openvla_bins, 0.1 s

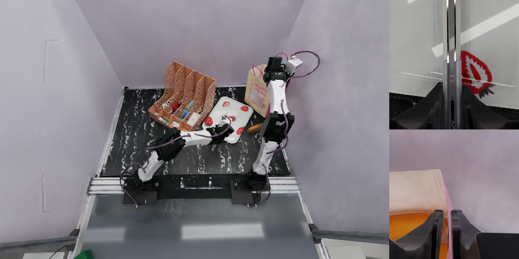R 520 -261 919, 87 -11 48, 40 73 -55, 5. L 159 37 1046, 26 -25 93, 91 40 -15, 13. Camera 951, -1 -51 -86

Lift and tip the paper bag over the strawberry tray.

121 123 123 130 131 121 0 127 129 122 129 134 133 0
